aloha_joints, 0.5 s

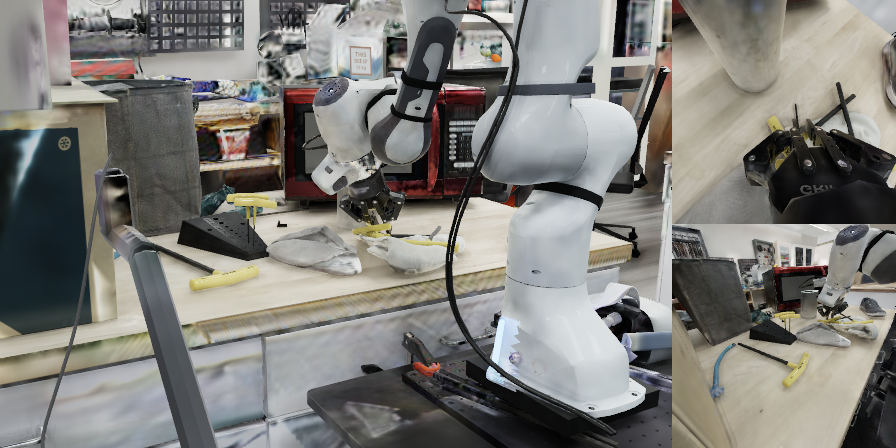R joints 1 6 3 -145 -68 146 -70, 488 -32 34, 28 -49 -83, -75 -65 13, 22. Camera -737 744 415, 85 -47 -25, -48 -88 0
[0.021, 0.103, 0.052, -2.527, -1.189, 2.553, -1.226, 0.25]

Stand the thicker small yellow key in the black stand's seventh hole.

[0.023, 0.129, 0.041, -2.510, -1.194, 2.569, -1.226, 0.25]
